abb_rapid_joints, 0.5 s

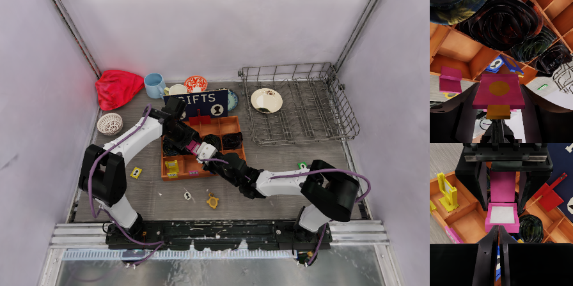R joints 59 90 37 40 12 -17, 258 51 150, 66 71 -22, 74 -58 33, 0. L joints -26 98 74 -48 10 -76, 305 92 124, 19 -27 -94, 74 -59 33, 47. Camera -167 -5 978, 50 1 -87, -1 -100 -2
T_ROB_R: MoveAbsJ [59.1,89.8,36.7,39.6,12.4,-17.1], vmax, fine, tool0;
T_ROB_R: g_MoveTo 0.0;
T_ROB_L: MoveAbsJ [-26.0,97.7,73.7,-48.2,9.9,-76.5], vmax, fine, tool0;
T_ROB_L: g_MoveTo 46.9;

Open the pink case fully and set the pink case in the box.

T_ROB_R: MoveAbsJ [58.9,90.8,39.8,36.1,13.2,-16.8], vmax, fine, tool0;
T_ROB_L: g_MoveTo 0.6;
